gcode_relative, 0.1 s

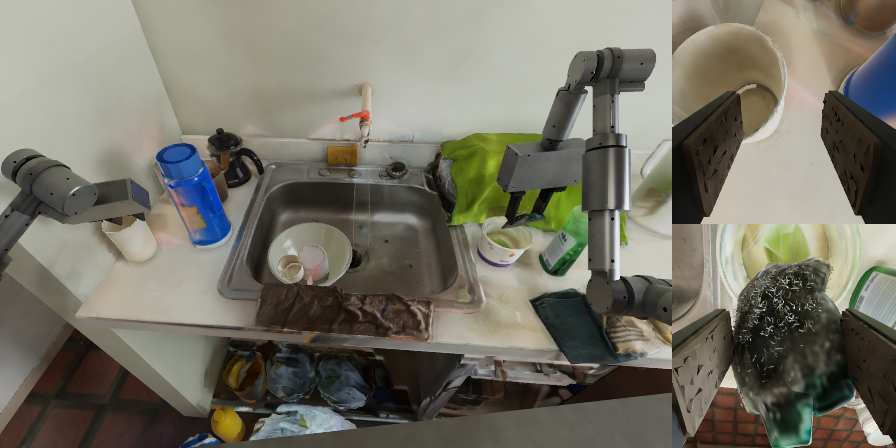R 555 -463 169, -11 -3 -99, 2 -100 3, 51. L 653 417 155, 54 10 -83, 18 -98 0, 39. Base. Head -6 45. Camera 84 -7 657, 70 -6 -71, -9 -100 -1

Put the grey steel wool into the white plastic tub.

T1 G91 G1 X4.7 Y-0.9 Z-8.5 A0.5 B0.4 C1.0 S39.9
T2 G91 G1 X0.0 Y0.0 Z0.0 A0.0 B0.0 C0.0 S40.4
